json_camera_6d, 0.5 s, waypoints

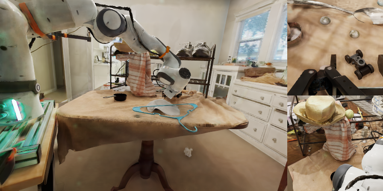R 194 19 1004, -7 39 92, 100 5 6, 59. Camera 256, 6 -97 -24
{"arm": {"position": [0.194, 0.019, 1.004], "rotation": [0.027, -0.918, 0.396, 0.997, 0.053, 0.056], "gripper": 0.059}}

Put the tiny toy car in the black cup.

{"arm": {"position": [0.196, 0.018, 1.009], "rotation": [0.022, -0.925, 0.379, 0.996, 0.052, 0.067], "gripper": 0.000}}
